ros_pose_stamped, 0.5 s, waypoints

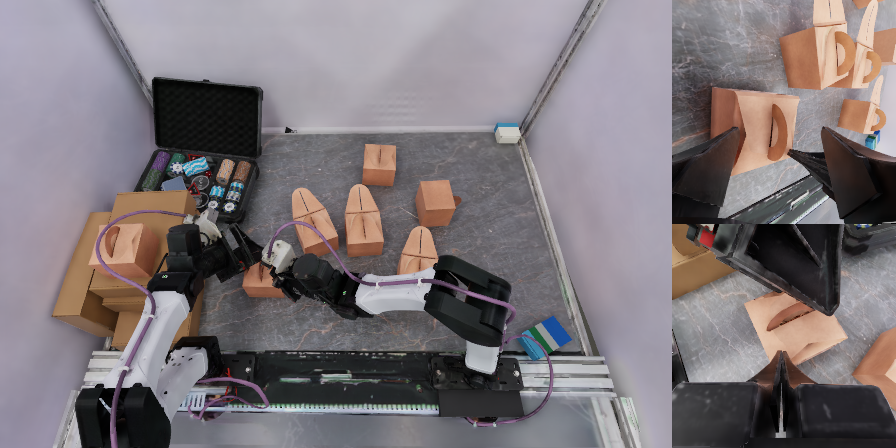R 196 161 101, 40 82 -41, 90 -44 0, 0. L 239 216 121, 65 -45 -61, 10 -75 65, 83. Camera -139 -8 952, 50 3 -87, 2 -100 -2
right_pose: {position: {x: 0.1958, y: 0.1608, z: 0.1010}, orientation: {x: -0.713, y: -0.445, z: -0.461, w: 0.285}}
right_gripper: {position: 0.0000}
left_pose: {position: {x: 0.2392, y: 0.2157, z: 0.1213}, orientation: {x: 0.883, y: 0.167, z: 0.309, w: 0.313}}
left_gripper: {position: 0.0835}

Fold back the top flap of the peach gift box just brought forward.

right_pose: {position: {x: 0.1952, y: 0.1621, z: 0.0904}, orientation: {x: -0.719, y: -0.448, z: -0.451, w: 0.281}}
left_pose: {position: {x: 0.2470, y: 0.1975, z: 0.1332}, orientation: {x: 0.882, y: 0.171, z: 0.313, w: 0.306}}
left_gripper: {position: 0.0844}
